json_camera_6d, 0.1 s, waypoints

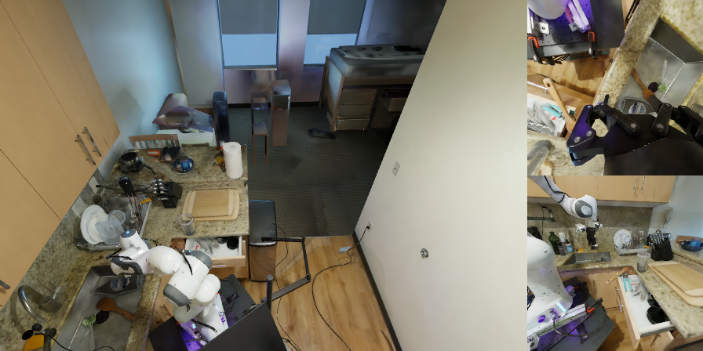R -699 570 1413, -11 84 54, -86 19 -47, 88. Camera 1547, 0 -75 -67
{"arm": {"position": [-0.699, 0.570, 1.413], "rotation": [0.499, 0.512, -0.699, -0.860, 0.194, -0.472], "gripper": 0.088}}

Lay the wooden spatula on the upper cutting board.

{"arm": {"position": [-0.711, 0.581, 1.415], "rotation": [0.499, 0.512, -0.699, -0.860, 0.194, -0.472], "gripper": 0.080}}
